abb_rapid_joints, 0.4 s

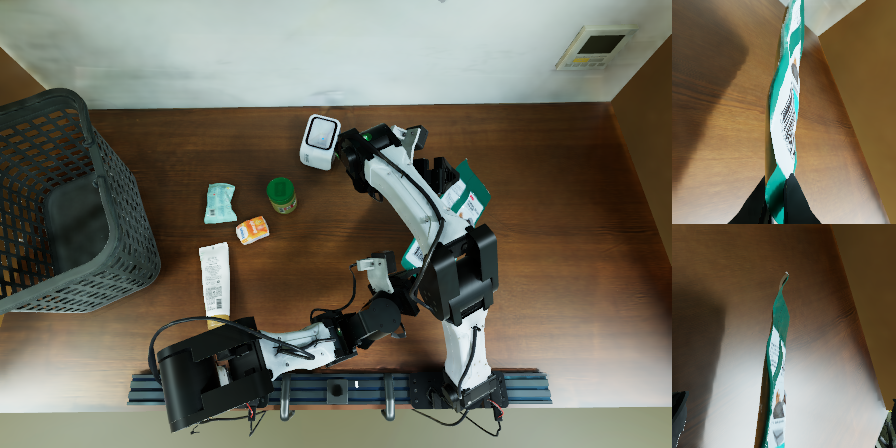R joints 27 125 114 -93 57 47, 409 -201 205, 27 -80 -53, -34 -60 72, 94. L joints -70 103 41 44 -23 -62, 227 -162 131, 68 -68 -29, -23 -57 79, 7. Camera 49 -7 860, 37 1 -93, 0 -100 -2
T_ROB_R: MoveAbsJ [26.5,124.7,113.8,-93.2,57.3,47.3], vmax, fine, tool0;
T_ROB_R: g_MoveTo 93.7;
T_ROB_L: MoveAbsJ [-70.0,102.7,41.0,43.9,-23.4,-61.9], vmax, fine, tool0;
T_ROB_L: g_MoveTo 7.2;

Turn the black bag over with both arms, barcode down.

T_ROB_R: g_MoveTo 93.0;
T_ROB_L: MoveAbsJ [-70.3,103.3,43.3,44.9,-25.1,-61.0], vmax, fine, tool0;
T_ROB_L: g_MoveTo 0.0;
